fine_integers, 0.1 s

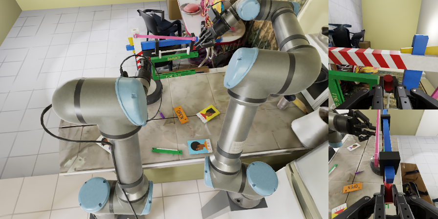R 657 -176 304, -6 73 -68, 100 8 0, 18. L 591 89 293, 98 -16 -10, 11 5 99, 20. Camera -155 49 945, 56 -3 -83, -9 -100 -3
65741,-17632,30357,-16490,-17916,-7233,1809,59117,8903,29325,13142,11908,10003,2035

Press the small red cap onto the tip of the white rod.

65737,-17627,30354,-16484,-17909,-7247,0,62684,8406,29808,12968,10932,10697,1
